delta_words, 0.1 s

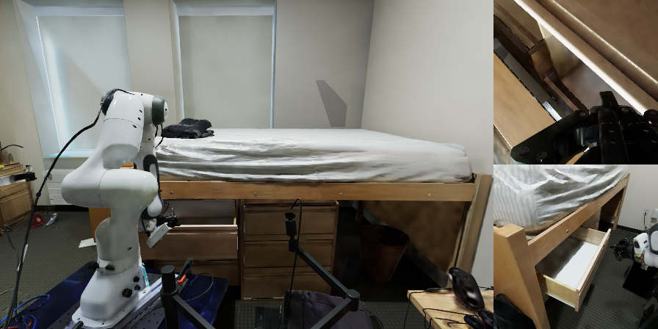R -355 572 1117, 50 45 74, -70 72 4, 0. Camera 1357, 0 22 97, 100 0 0

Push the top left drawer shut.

R left 11 down 35 away 9 tipaway 9 ccw 1 tipleft 5 open 1
